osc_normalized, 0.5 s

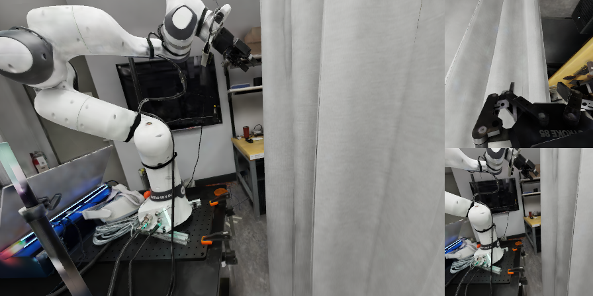R 372 161 573, 69 17 -70, -26 96 -2, 87. Camera 295 -533 468, -11 95 -28, 99 7 -13

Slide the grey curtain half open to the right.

[-0.001, -0.002, 0.001, 0.000, 0.000, 0.000, -0.98]
